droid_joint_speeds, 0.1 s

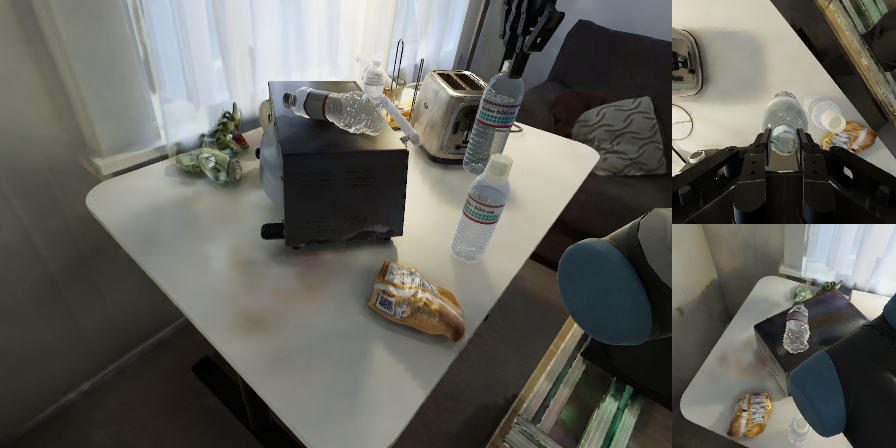R joints -214 -110 110 -90 -90 96, 360 -78 327, -1 1 -100, -77 64 1, 25. Camera 138 570 476, 52 -59 -62, -72 -69 6

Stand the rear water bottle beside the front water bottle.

[-0.34, -0.13, 0.61, -0.48, 0.00, -0.34, 0.88]
